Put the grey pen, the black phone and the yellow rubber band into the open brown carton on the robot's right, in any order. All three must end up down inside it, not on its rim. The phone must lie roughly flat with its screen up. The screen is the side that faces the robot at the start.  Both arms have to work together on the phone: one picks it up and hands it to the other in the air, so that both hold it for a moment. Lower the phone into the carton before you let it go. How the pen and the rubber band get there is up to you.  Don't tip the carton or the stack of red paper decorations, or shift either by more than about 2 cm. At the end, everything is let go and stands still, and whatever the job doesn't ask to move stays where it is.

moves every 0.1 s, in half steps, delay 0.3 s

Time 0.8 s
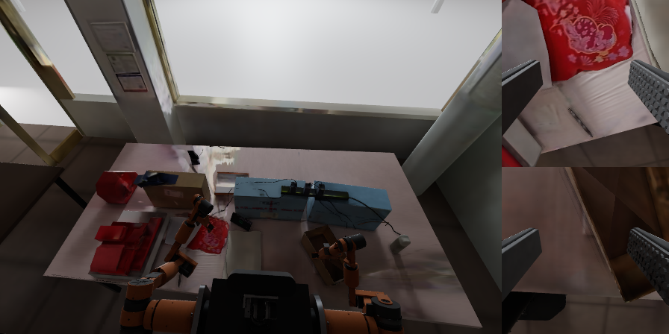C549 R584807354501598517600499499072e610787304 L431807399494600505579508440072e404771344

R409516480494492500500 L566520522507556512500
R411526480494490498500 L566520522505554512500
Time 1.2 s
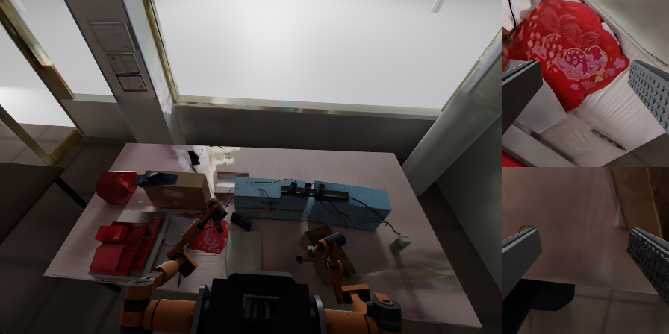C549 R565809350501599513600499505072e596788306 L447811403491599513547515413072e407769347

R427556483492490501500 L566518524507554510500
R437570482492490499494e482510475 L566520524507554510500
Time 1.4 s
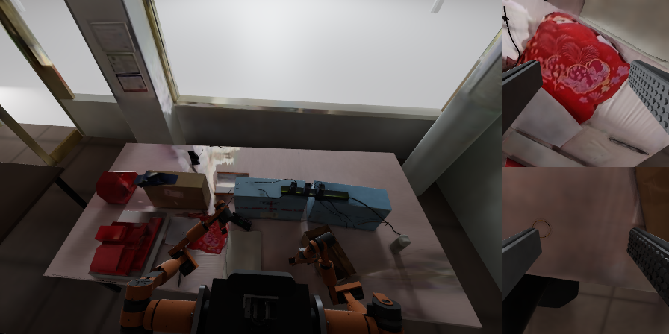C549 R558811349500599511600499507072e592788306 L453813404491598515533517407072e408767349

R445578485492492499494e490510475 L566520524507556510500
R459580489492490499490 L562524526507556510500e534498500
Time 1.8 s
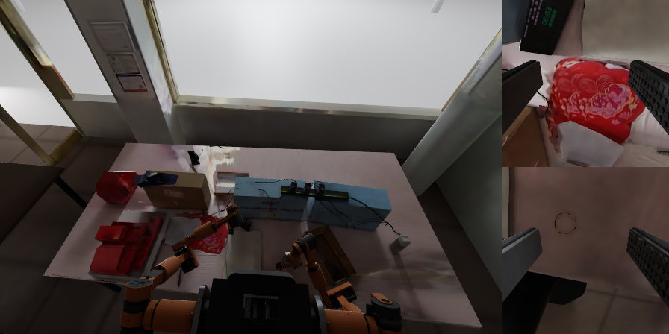C549 R541826346500600505599500514067e585791300 L470818409494597524485522404072e413763352

R488560493496494500500 L555546539505540508500
R494540494 L545554543502520504500e550498493
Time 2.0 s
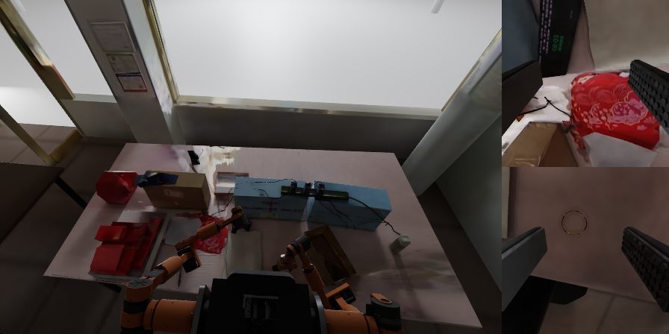C549 R537834345499600503599500516061e585791297 L477821412496596527465524409072e417763353

R498526496 L537560546e561500486
R502514496 L522548531
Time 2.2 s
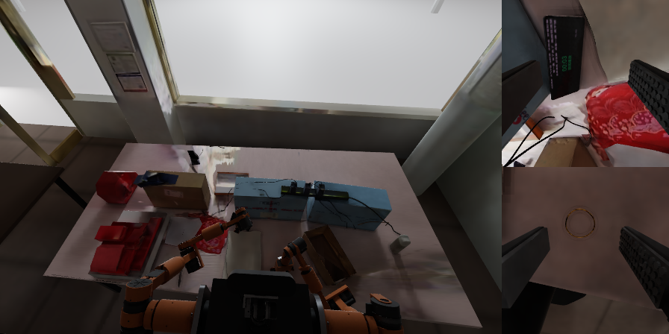C549 R535840345499600502598501518059e584792295 L484826415498596528451524416072e421763352

R504506496 L507528522
R504504498 L497512512
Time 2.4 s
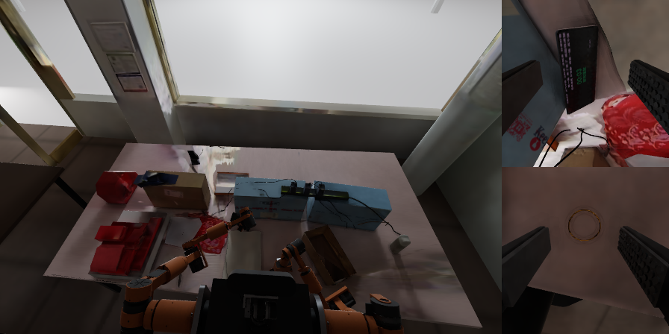C549 R534842345498600501598501519059e585793294 L488832420499596528450524417072e426762352

R504504498 L494502506
R504502498 L492498505
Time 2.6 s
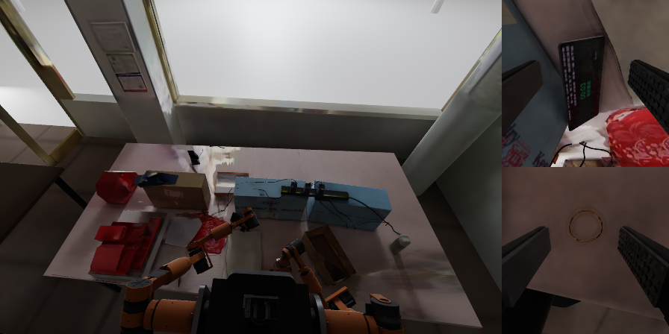C549 R534843344498600501598501519059e585793294 L490836421499596528450524417072e429762351

R502502498 L494498504
L492500505
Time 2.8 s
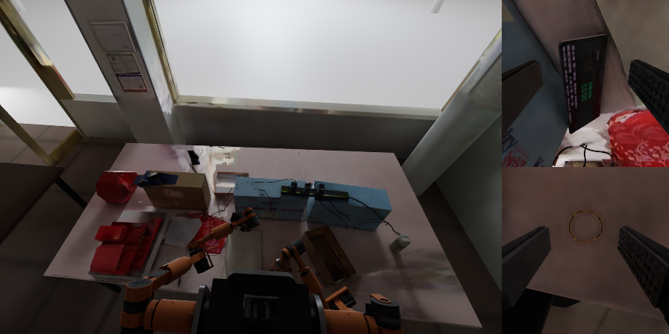C549 R534843344498600501598501519059e585793294 L490837422499596528450523417072e430761351

L492500505
L494500502
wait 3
R502512500498500498500 L497510508
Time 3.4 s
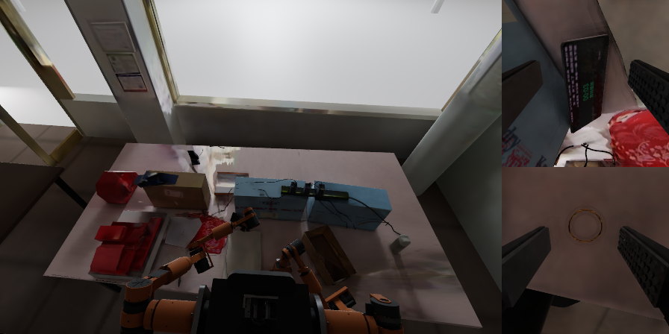C549 R534843344499600501598501519059e585793294 L490836422499596528450524417072e430761351

R502524500 L491520519
R500542498 L491532521502500502492
R500556498 L491540523502500502492
R502548496 L493542518500500500493
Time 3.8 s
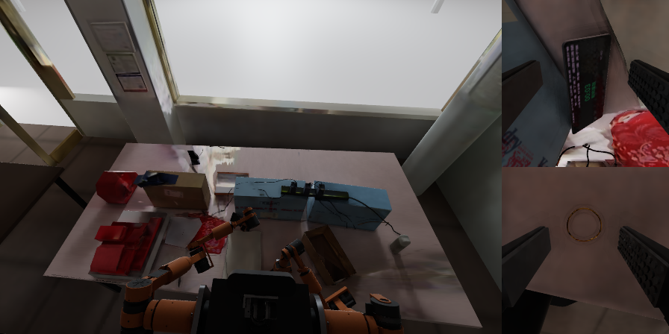C549 R535845344500600500598500519059e585793293 L489838424499596529449524417072e430761352

R502534498 L499542514
R500522500 L499534512
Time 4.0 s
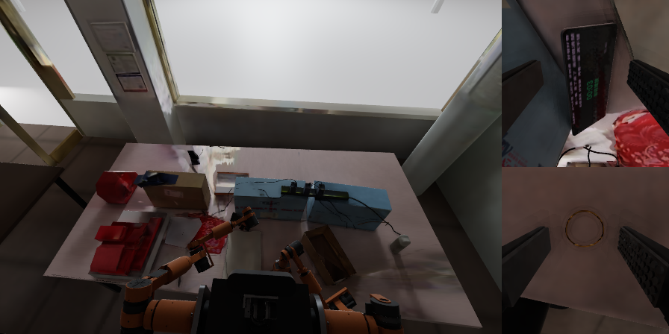C549 R535850344499600500598500519059e585793292 L488841426498596529449524417068e430761352

R500514500 L501528508
R500508500 L500514504
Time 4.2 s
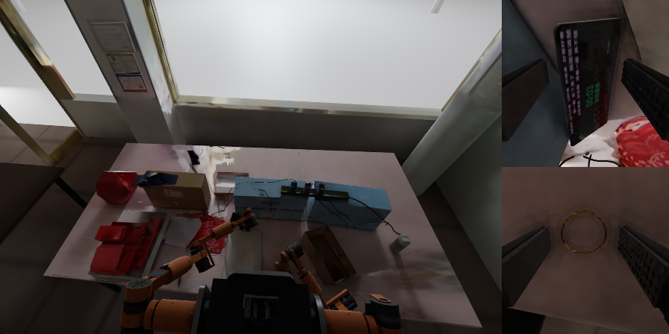C549 R535855344500600500598500519059e586794291 L487847428498596529449524417063e432760352

R500504500
hold
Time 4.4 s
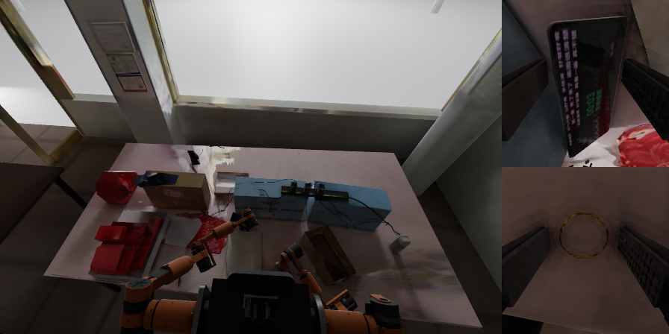C549 R535856344500600500598500519059e586794290 L487850429498596529449524417063e433760352

hold
hold
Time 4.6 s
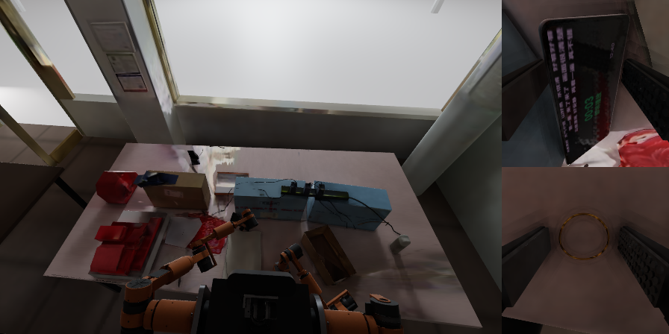C549 R535857344500600500598500519059e586794290 L487851429498596529449524417063e434759352

hold
R500496500500498500487 L498500496500500500489
R500492500500498500487 L497496492500500500489
R500496500500500500477 L495496492498500500480
R502496498498500500485 L496496494498500500489
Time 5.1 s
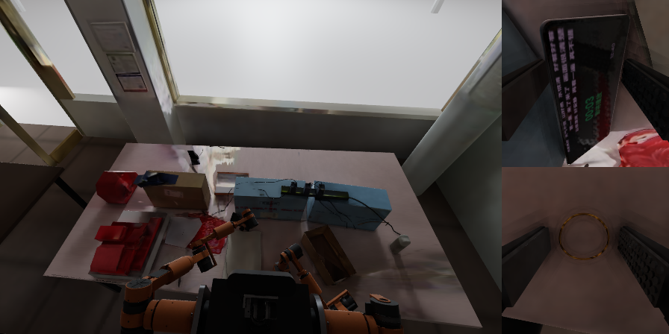C549 R535857344500600500598500519058e586794290 L487850429498596529449524417062e434759352

R502494498500500500488 L498488496500498500481
R500500500500500500488 L498484494500500500487
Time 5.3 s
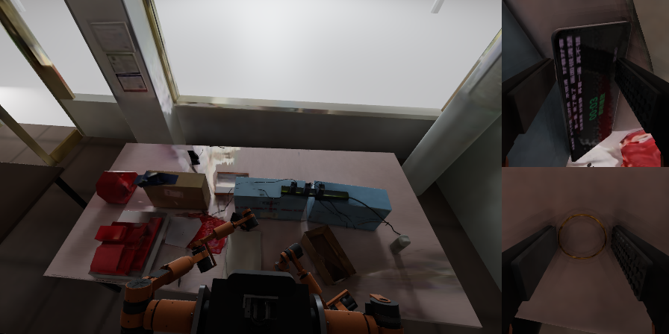C549 R535855344500600500598500520042e586794290 L488849428499596529449524417048e433760352

R502486500500500500488 L495482490500500500482
R504472502 L491482487500500500488e487518489
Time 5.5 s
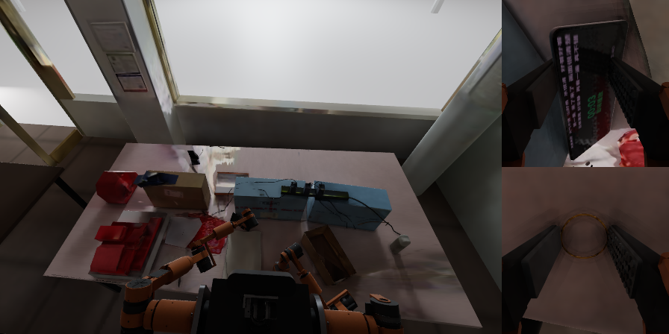C549 R535855344500600500598500520042e586794290 L488848428499596529449524417038e432760352

R510440501500498500490 L489484483500500500483e485524485
R514410503500496500490 L486490477500498500488
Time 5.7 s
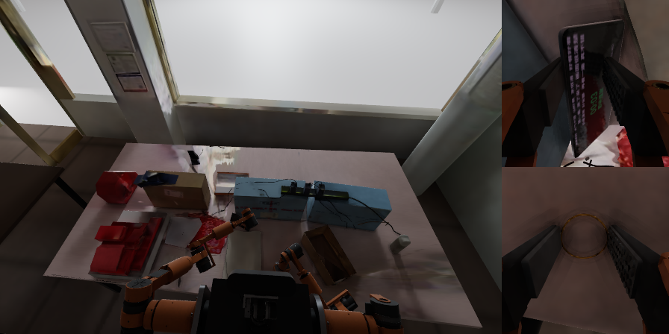C549 R536855343500600499598500520042e586794291 L487846427499596529449524417028e431761351

R520390507500494500490 L484496477500500500481
R526378506500494500490 L484500477500500500485
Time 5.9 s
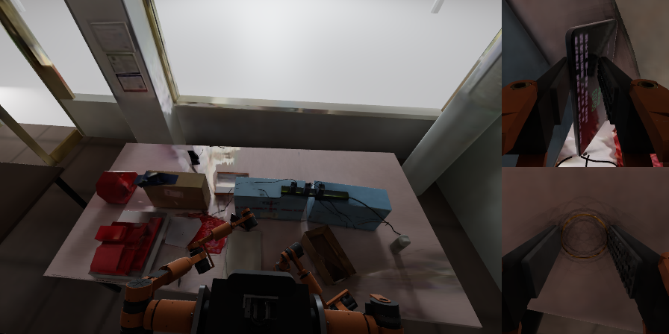C549 R536849343500600499598500520042e586793292 L486844425499596529449524417020e429763350

R545382509502494502490 L491500489500500500489
R561390510502494502490 L496498496500500500494
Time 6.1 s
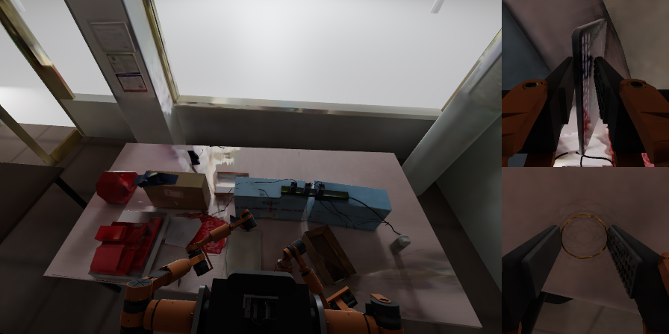C549 R539838343501600499597499522042e586792297 L484843423498596529449524417012e427765348

R587414512500494500490 L498490500500500500493
R605434515500494500490 L500482500500500500493
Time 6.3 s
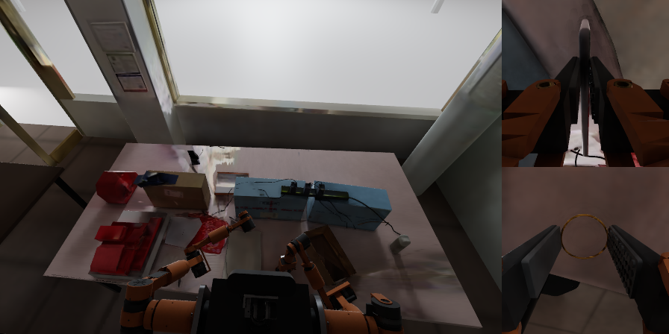C549 R543825344500600499597500525042e587789303 L484843421499596529450525417007e426767348

R621464516500496500490 L500466498
R625484518500494500490 L500448500
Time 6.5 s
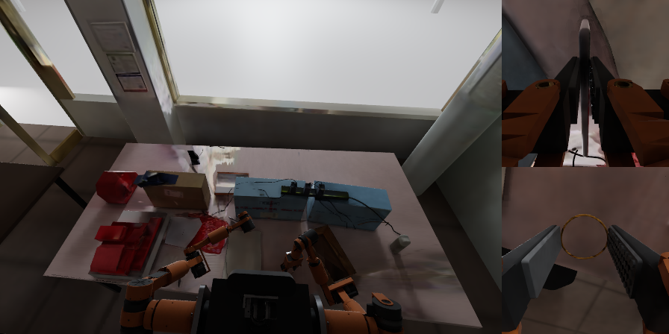C549 R551815345500600500596501528042e591787308 L483843421499596528450524417007e425767348

R629498516 L499432486e500498502
R629506516502496500490 L498420472e498502498
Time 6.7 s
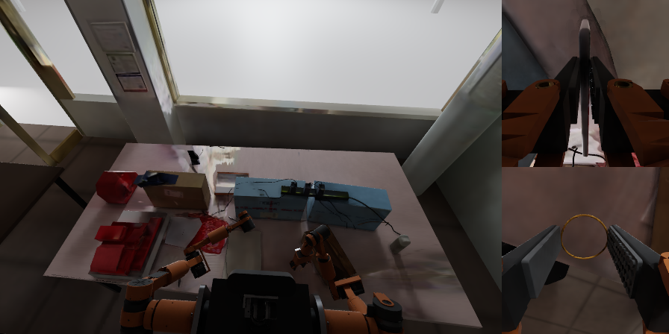C549 R561812346500600499596501529042e597786311 L484841420499596528450524417007e425767348

R631510516e620480466 L497428452
R631510514500498500490e618474462 L496440438
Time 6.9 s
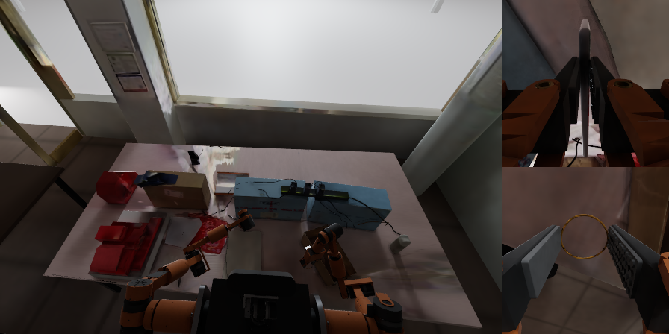C549 R577810349500600499595501532042e610784310 L483833419499596529450524417007e425766348

R619508512500496498490 L494454442
R607508511500496498490 L497466450
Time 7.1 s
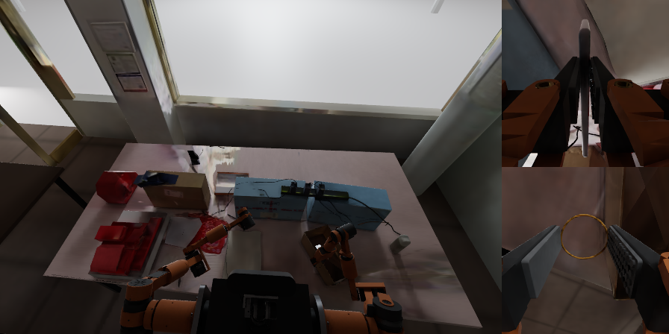C549 R590811351499600501594500534042e622782306 L483824415499596529450525417007e424767348

R575506507 L498478466
R546504505 L499486480
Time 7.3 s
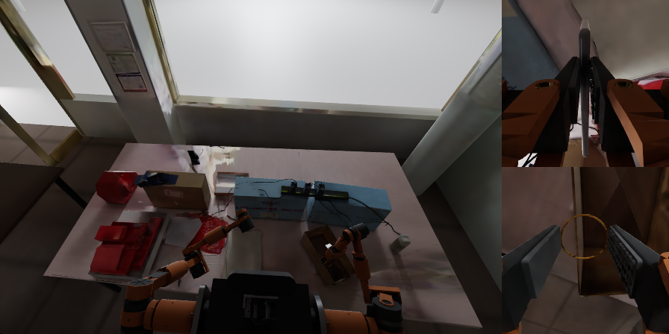C549 R603812352500600501593500536042e632780303 L483819408499596528449524417007e423768347

R518502503 L497494492
R506500500
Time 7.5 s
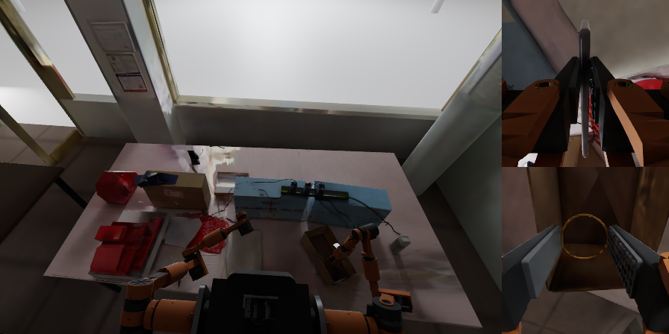C549 R612813353500600500593500536042e638778300 L483817404499596528450524417007e423769346

Le508504494
Le508504495
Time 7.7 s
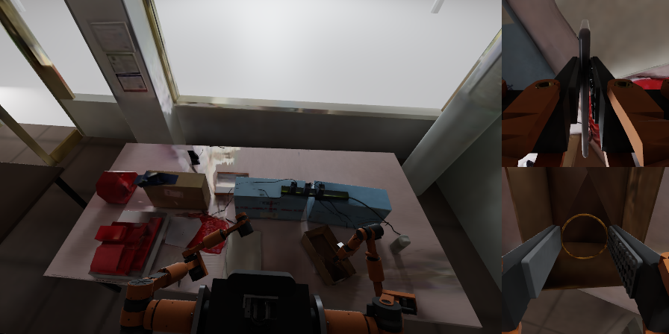C549 R614813353500600500593499537042e640777299 L482816403499596528449524417007e423770345

hold
hold
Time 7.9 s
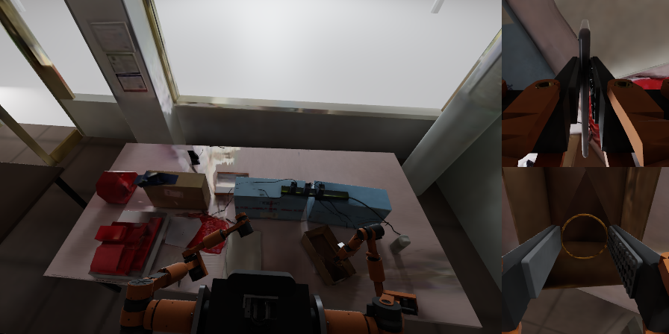C549 R614813353500600500593500537042e640777299 L481816404498596529449524417007e423770345

hold
hold
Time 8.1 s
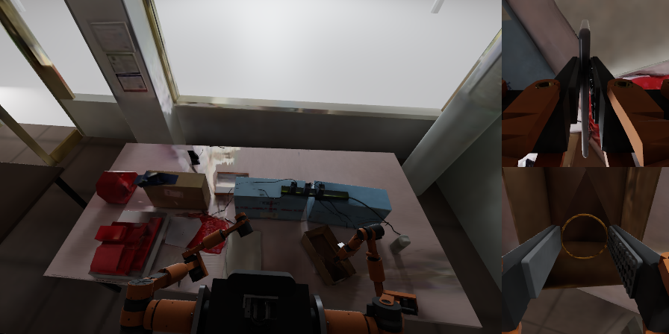C549 R614813353500600500593500537042e640777299 L481816403498596528449524417007e423770345

R498510500 L502500500498496500493
R498522500 L506498500496494498493
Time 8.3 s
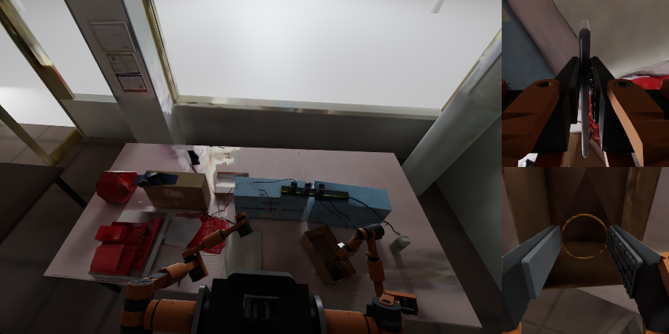C549 R614813353500600500593500537042e640777299 L481816404498596529450524417007e424770345

R496548498500498500490 L512494499492486495493
R496570496 L514494497488478493493
R496592496 L522492497481470491493
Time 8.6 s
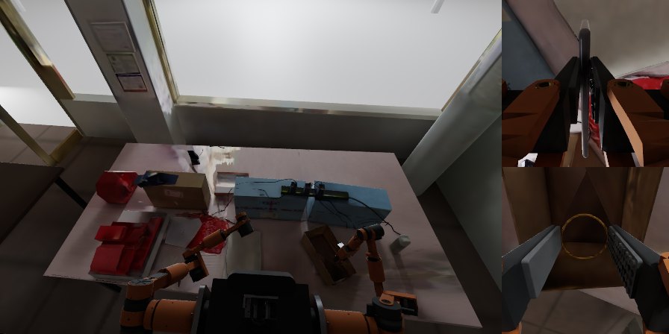C549 R614815354500600501593500537042e640778297 L482816403498596527451523416007e425770345

R498606498 L526490496479464489493
R500604496 L530488496477462489493e526458530
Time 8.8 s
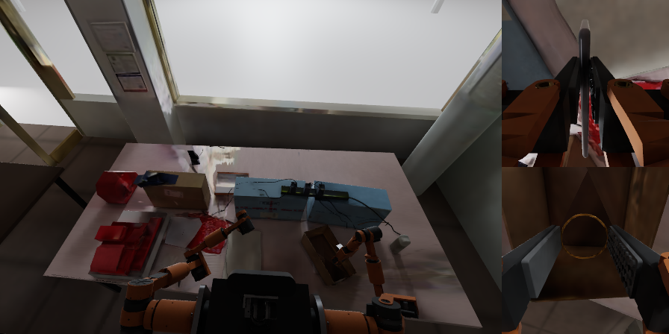C549 R613822354500600501593500537042e640780293 L483815403499597523459521411007e428768345

R500596496 L530488496477462487493e514454535
R500572498 L528484498477462487493
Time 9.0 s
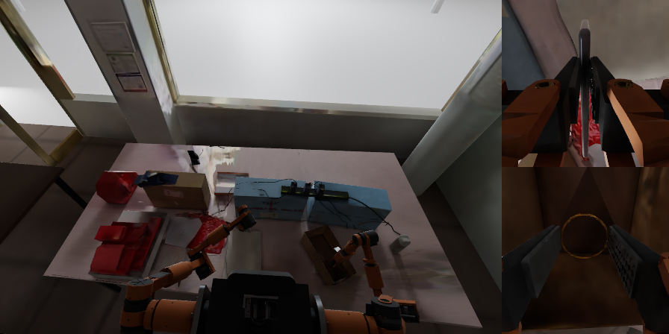C549 R613833354500600501593500537042e639781288 L486815403500599515472514405007e432765347

R500550498 L530486496477462487493
R500534498 L532488496477462487493e512462525
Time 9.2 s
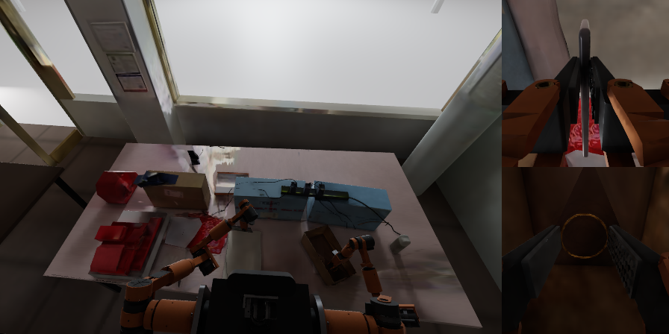C549 R613843354500600501593500537042e638783284 L488814402502600507487507401007e435761349

R500526498 L530488494477462487493e498460528
R500512500500498502514 L530484496477462487493
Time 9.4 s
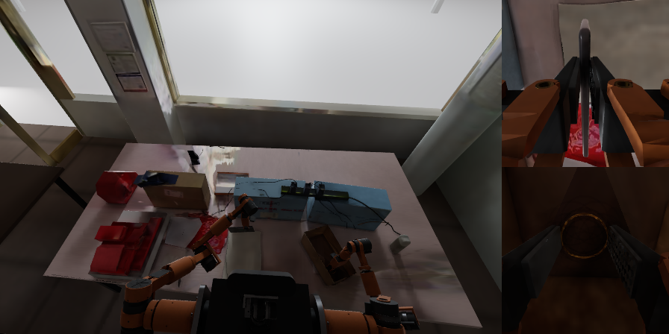C549 R613849353500600501593500537042e637784282 L491812402506600499501499400007e437758352

R500504500500498502511 L528488496475462490493
R500500500500500500510 L528488496477462489493
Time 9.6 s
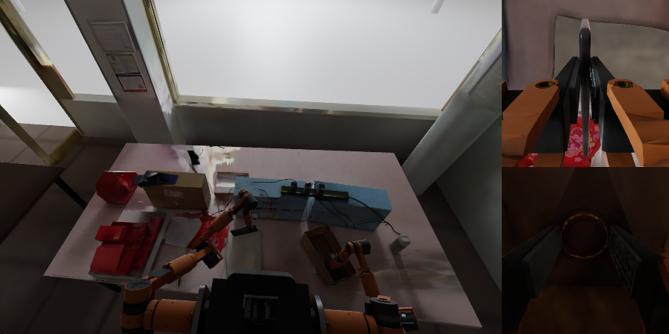C549 R613851353500600501593500537042e637784281 L496811401512599492515490402007e437754354

L532486496477462487493e487478519
R500486500 L530488496477462487493e475480522
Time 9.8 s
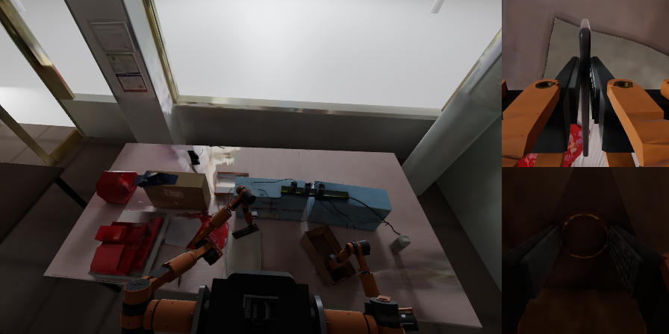C549 R613852353499600501592500538049e637784281 L497810401517597485529480406007e438752355

R500472500 L528488498477462487493
R500440500 L528488496475460488493
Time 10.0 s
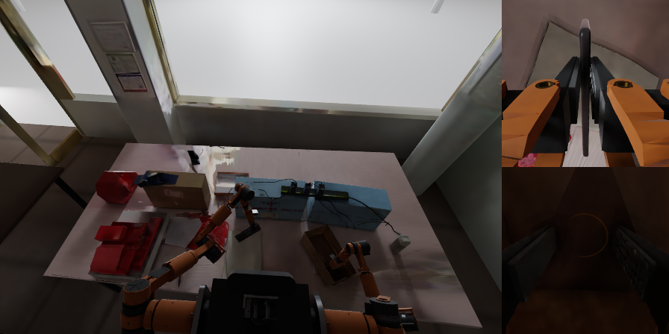C549 R613852353499600501592500538050e637784281 L502808400525595480541471414007e438750357

R502410502 L530488494475460488493
R502388504 L530488494477462487493e478510501
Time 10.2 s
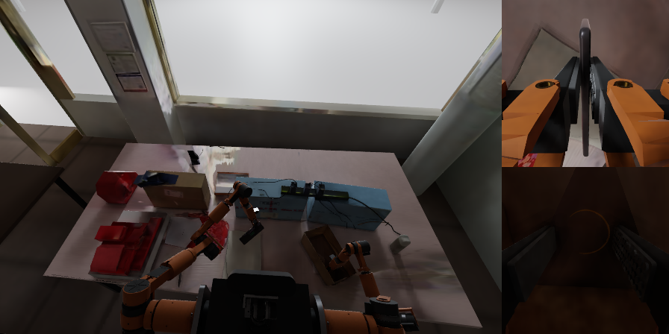C549 R613850352499600500592501539051e637784282 L504807401532592476552462423007e436749358

R500376504 L530488496477462487493e470514502
R489374509 L528490496477462487493
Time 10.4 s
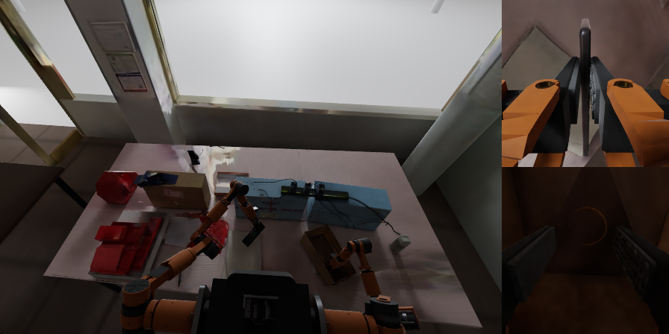C549 R613843352499600500592501539051e638783284 L505807401537589474559456433007e436749358

R479376513 L530490496477462487493
R452394525499506516505 L528490496477462487493
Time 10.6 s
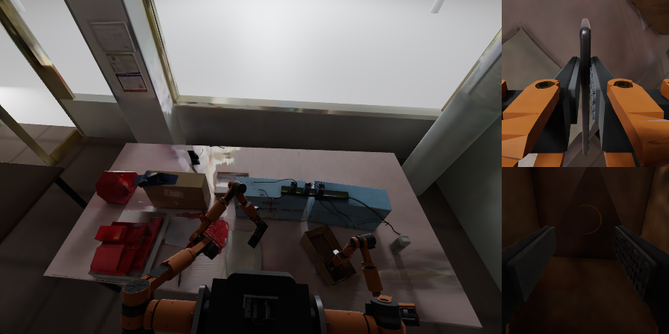C549 R613831352499600500592501539051e639781289 L510805400545585473565447446007e434750357

R428410535496512532505 L528490496477462487493e475534484
R403436542493516545508 L524490494481470489493e469528488
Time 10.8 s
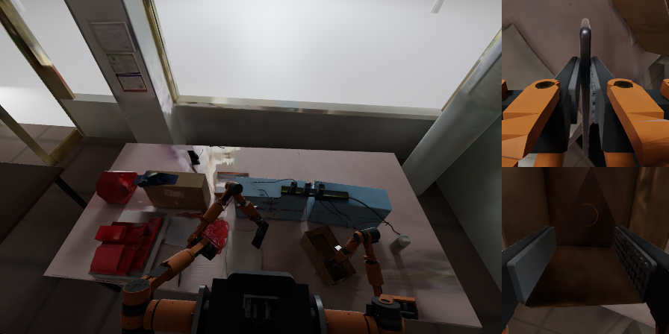C549 R612815353500600499592501538051e638778299 L512804400554579473571439464007e432754356

R387456549491520551506 L518494495483476491493
R381472550491520551508 L514496497488482495493
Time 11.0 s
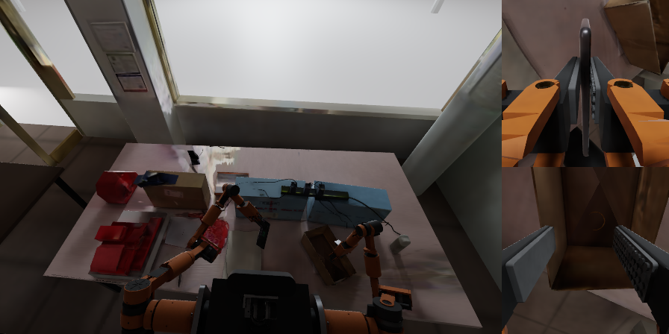C549 R604805357488599499593512534053e634777307 L516802400562574475572433480007e431757354

R379476550493518551506 L510498497494490496493
R379478550493518551509 L504498500e474500508
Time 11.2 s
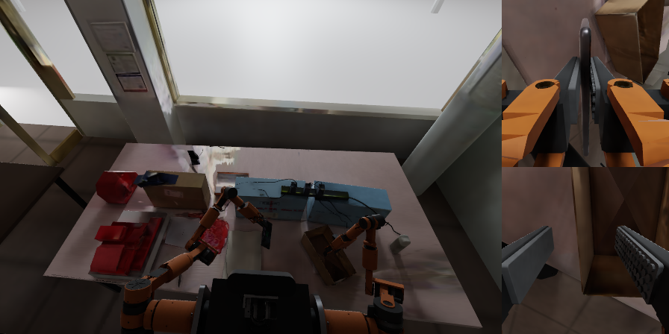C549 R593800362470595497592530526056e627777313 L517802400566571477571431491007e429760352

R379478550491518549507 Le469492514
R379480550491518549508
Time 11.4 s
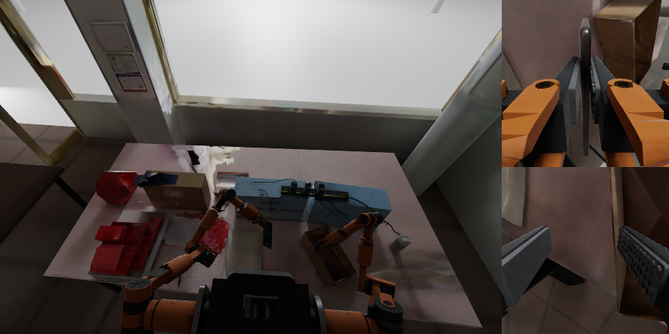C549 R583798366457590497588543520059e621778315 L518802400568570478571430494007e428761351

R377482548493518549506
R376494542493518547508
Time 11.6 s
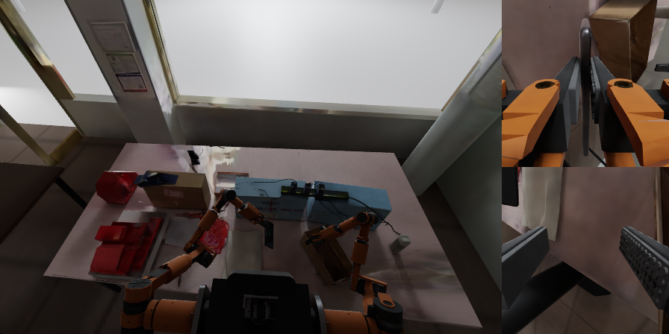C549 R568795373437578499577562511064e611780316 L519801399569569478570429495007e426761352

R376504538491516545506 Le479492511
R387518525494510524505 Le473490514
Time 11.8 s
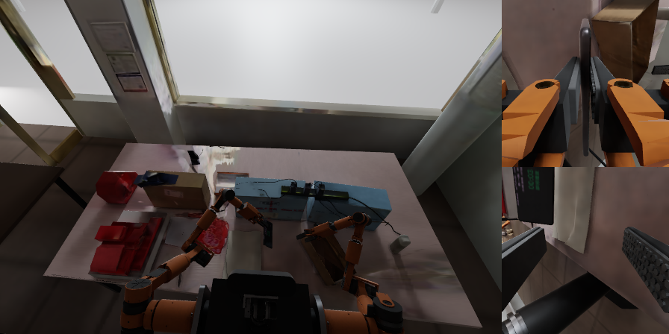C549 R555794378424566502566575505067e603782315 L518802400568570478571429496007e425761352

R401530516498502506500
R432526508
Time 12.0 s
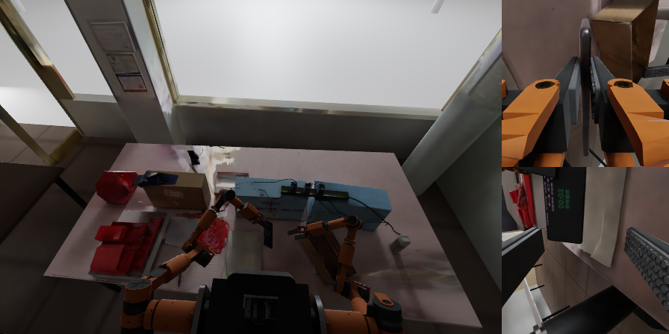C549 R542794383415552505552585498070e595784312 L519801399569569478570429496007e424760353

R460518503
R482508499
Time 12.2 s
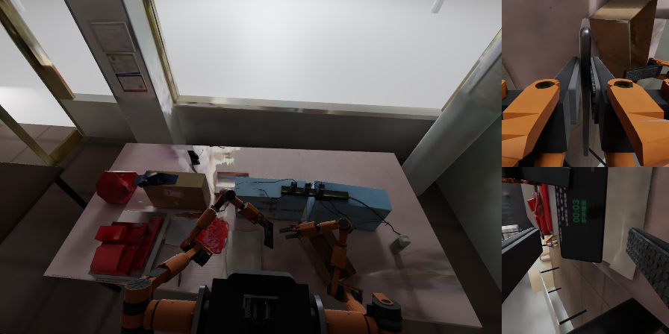C549 R532797385413549506549587497070e589785311 L518801400569569478570429496007e423760353

R494502500 Le485492509
R500500500 Le486494507
